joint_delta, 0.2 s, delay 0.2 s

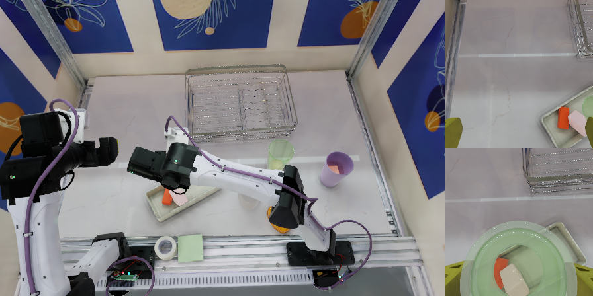R joints 74 122 126 -76 39 69, 233 110 228, 66 6 -75, 0 -100 -8, 66. L joints 5 56 86 -78 4 6, 215 313 339, 67 -1 -74, -1 -100 1, 92. Camera -169 -18 968, 50 0 -86, -2 -100 -2

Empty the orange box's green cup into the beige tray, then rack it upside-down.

R342516623517403237459 L500500500500500500501
